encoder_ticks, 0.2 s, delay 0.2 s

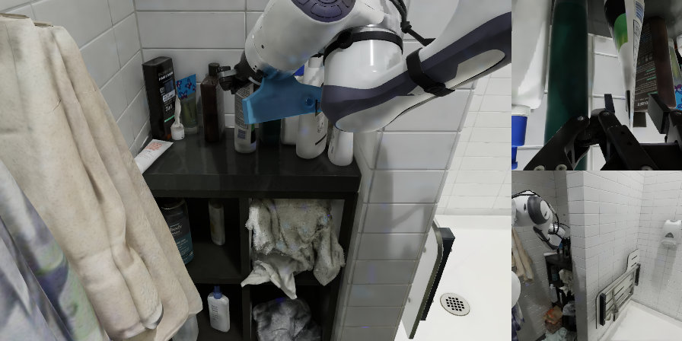R joints 24 46 -4 -76 -65 169 75, 829 345 139, 80 9 -59, -11 99 0, 41. Camera 137 488 397, 82 -19 -54, -23 -97 0
2317,2567,2004,1179,1306,3972,2906,41

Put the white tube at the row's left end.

2294,2572,2039,1187,1349,3956,2845,1
